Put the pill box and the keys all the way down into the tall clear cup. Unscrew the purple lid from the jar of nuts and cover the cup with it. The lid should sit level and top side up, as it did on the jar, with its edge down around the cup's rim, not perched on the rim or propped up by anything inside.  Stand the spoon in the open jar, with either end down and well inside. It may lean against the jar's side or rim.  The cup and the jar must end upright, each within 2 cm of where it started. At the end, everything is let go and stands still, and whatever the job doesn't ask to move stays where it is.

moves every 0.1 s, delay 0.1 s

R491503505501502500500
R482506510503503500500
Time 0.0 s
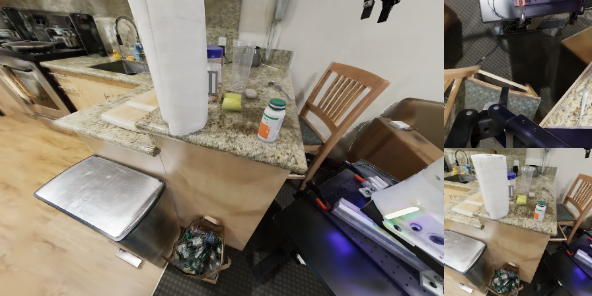C542 R622495403507596472406496466089e637434305

R463513519505507500500
R446518527507510500500
R434523533509512500500
R428525537509513500500
R429524538509513501500
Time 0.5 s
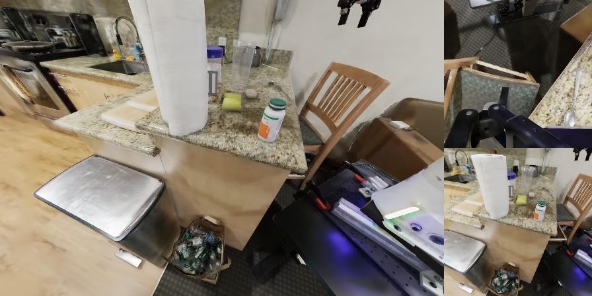C542 R606502411505598480403500474089e634434309

R432521538509513501500
R442516535508512502500
R449513531507511502500
R461508525505509502500
R469505520504508502500
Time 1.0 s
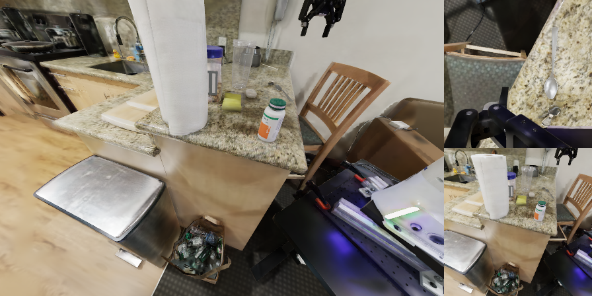C542 R585510421503599489401501487089e628436316

R480501515502505502500
R487498510501504502500
R491497507501503502500
R493496506
R494497505
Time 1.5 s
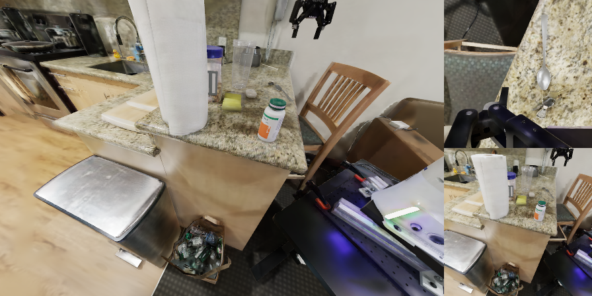C542 R582511424502600490400501490089e626438319

R494497504
R495498504
R497499503
R498500502
hold
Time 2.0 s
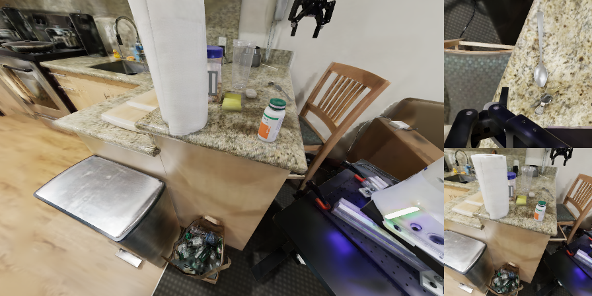C542 R580510425500600491400500492089e626438320

hold
hold
hold
hold
R499508506500503499467
R497517512501507499467
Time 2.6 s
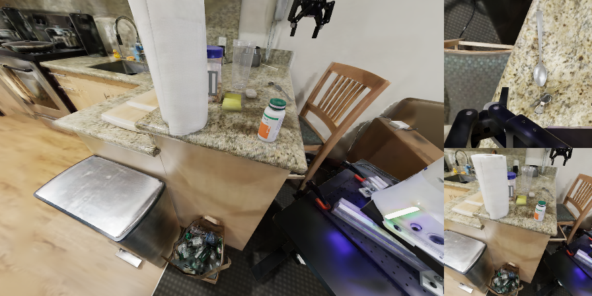C542 R580511426500600491400500493081e625439322

R494534525502513499470
R493547535503518498481
R492559543503523498490
R492565549503526498500
R493564550503526498500
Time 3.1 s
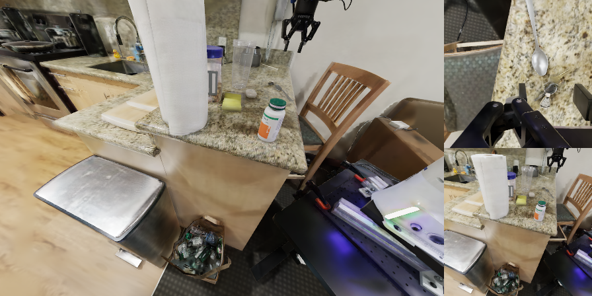C542 R577526436500600495401500515055e621443329

R493560550503525499500
R493550544503522499500
R494541539503519500500
R495529530502514500500
R497521523502511500500
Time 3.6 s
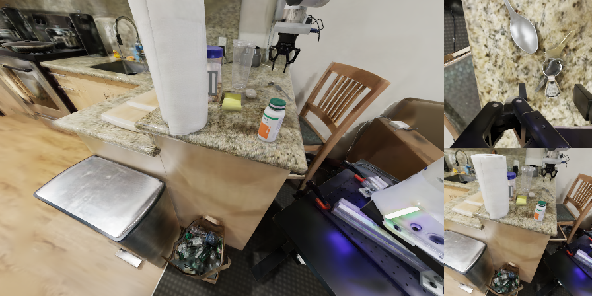C542 R574547451499600499409500542055e615452341

R499510515501507499500
R500504509501504499500
R501499504
R502498502
R502498501
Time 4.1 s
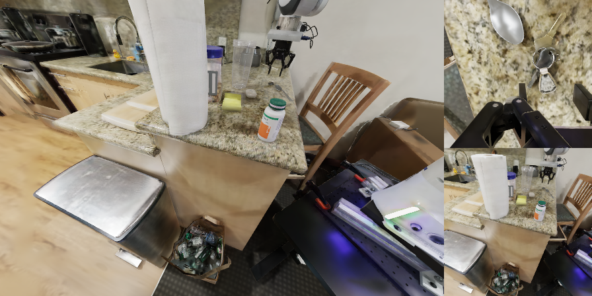C542 R573550455499600500412499547055e613455345

R503499500
R502499500
hold
hold
hold
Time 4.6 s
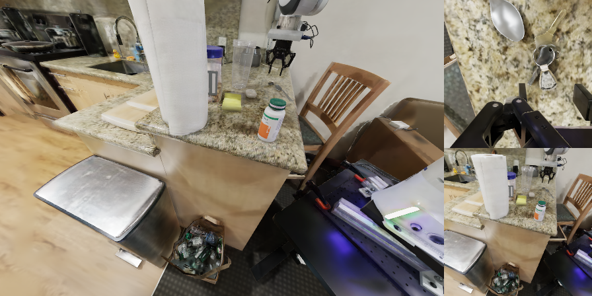C542 R573549455500600500412500547055e613455345

hold
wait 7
R501512499499501500500
R500523499499502500500
R501530499
R500532500501503500500
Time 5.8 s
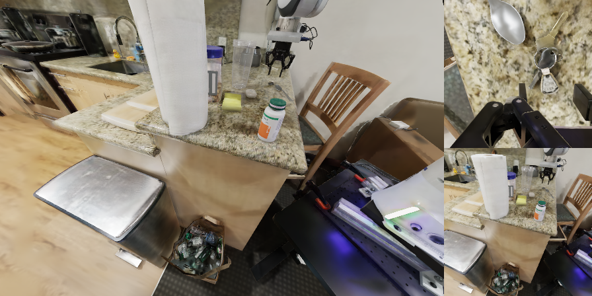C542 R574554454501600498412502548055e612457346

R500527502502503501500
R500521502502502501500
R500514501502502501500
R500511501503501501500
R500507501503501501500
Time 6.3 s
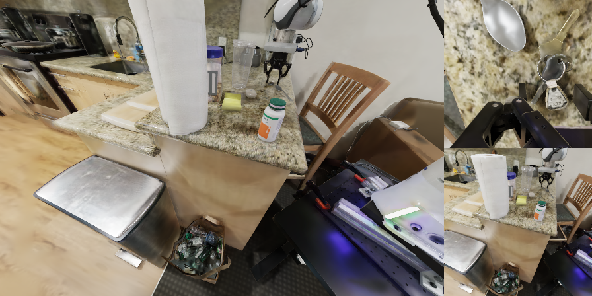C542 R573561455501600497413502549055e611459348

R500505500503501501500
R500504500503501501460
R500504500503501501460
R501505499502501501460
R503506497501501500460
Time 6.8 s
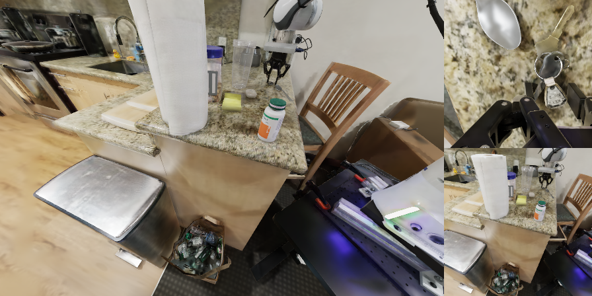C542 R573560455500600499413501549041e611459348

R503506497501501500460
R503506497501501500460
R503506497501501500460
R503506497
R503506497
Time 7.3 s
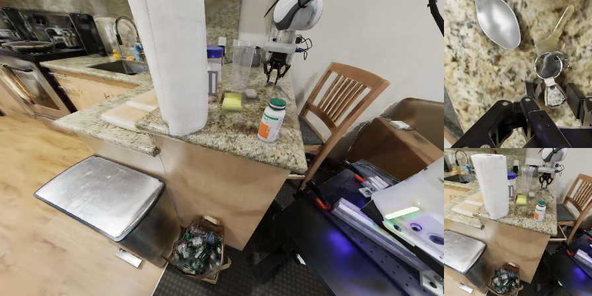C542 R573560456500600499413500549041e612458347

R503506497
R503506497
R503493497
R502480496
R498456495502500499490
R494432493503500499490
R488409490504500498490
R485396489504500496490
R484393488505499495490
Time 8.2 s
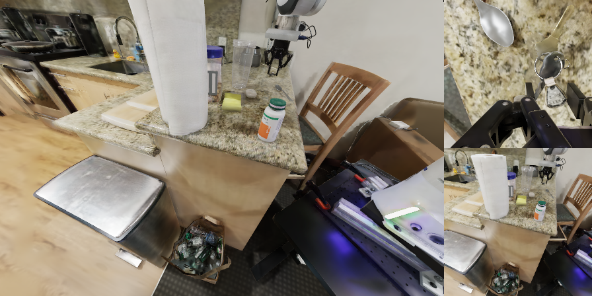C542 R568538454499600503413498549041e612454342

R484396489505499495490
R482401490508499493490
R479405491511500491490
R465417488521499486490
R451426484531498481490
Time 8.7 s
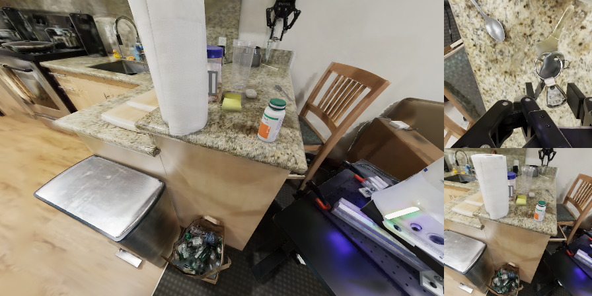C542 R559506451505599514412497547041e611449334

R439445478539497476490
R430459476546496474490
R436474478544495476490
R445482481541495478490
R466492490530496484490
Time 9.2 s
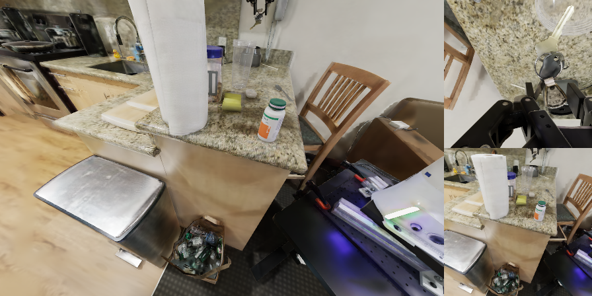C542 R533492441532573560410504543041e603447323

R481499499521497489490
R495499506513499494490
R501496509508499497490
R502492509505499499490
R501490506504498500490
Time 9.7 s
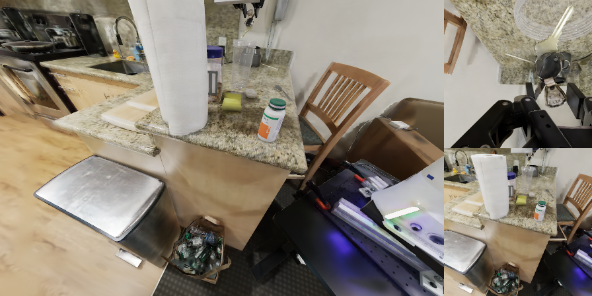C542 R529494440538560571410506543041e598447320

R500489505504498500490
R499490503503498500490
R500492502
R500494500
R501495499
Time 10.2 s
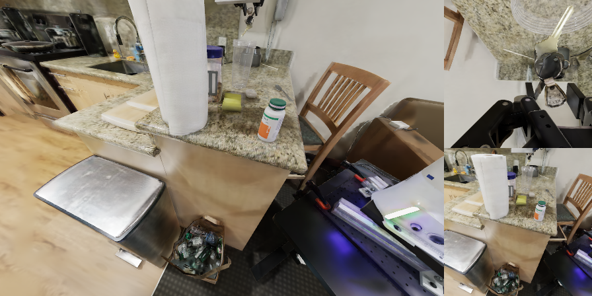C542 R528492441537558573409505542041e598447320

R501497499
hold
hold
R501502499
R500502499
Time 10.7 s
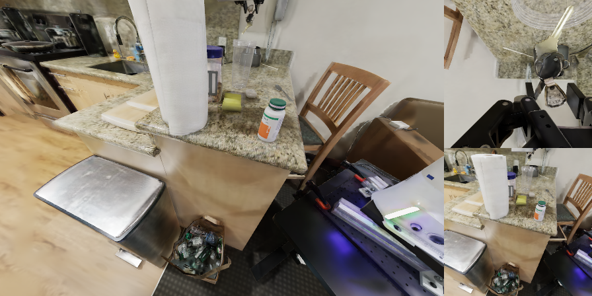C542 R528491441536558573409504542041e599447320

hold
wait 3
R498511501
R497523502
R497540502
R498551503
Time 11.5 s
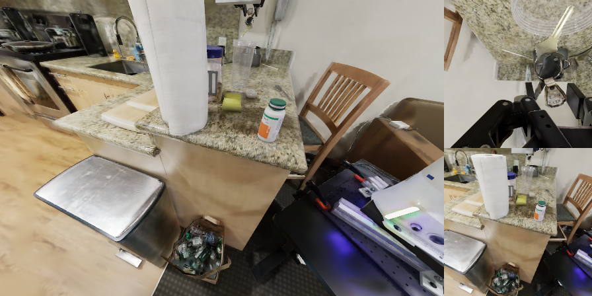C542 R528496440536558573409505541041e599447320

R498554504
R498551505
R499540506
R499530507
R499518507
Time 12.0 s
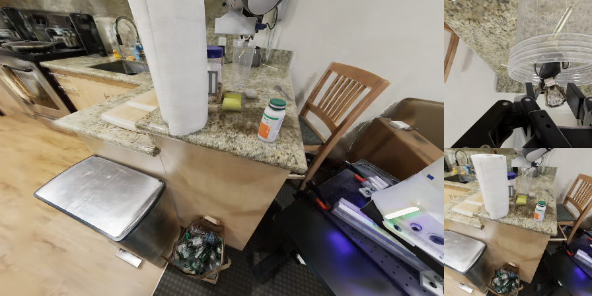C542 R528513439536558573409505541041e597448321

R499509507
R499504507501501500514
R499502507501501500509
R499502507501501500509
R499502507
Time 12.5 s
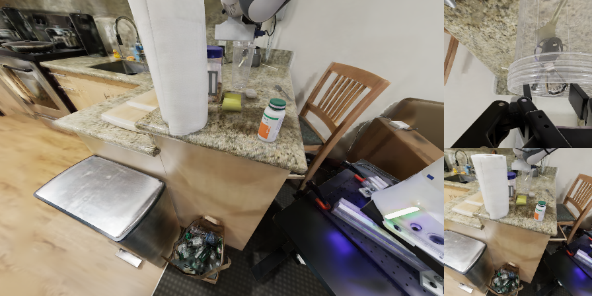C542 R528515440536558573409505541051e596449321

R498502506
R497501505
R497500504
R497499503
R498499501
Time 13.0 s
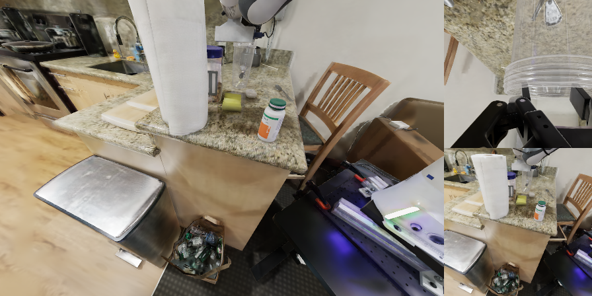C542 R528516441537557573409505542050e596450322

hold
hold
R501488499
R501476498
R499472476496496501500
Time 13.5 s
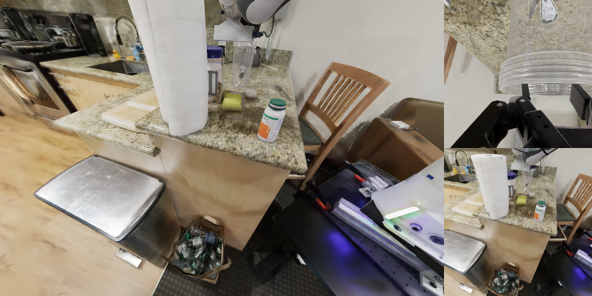C542 R527514442536557574409503542050e596449321

R499472454492493501500
R499482426488489502516
R501493406485486502516
R511510402485484503513
R520524406485483503500
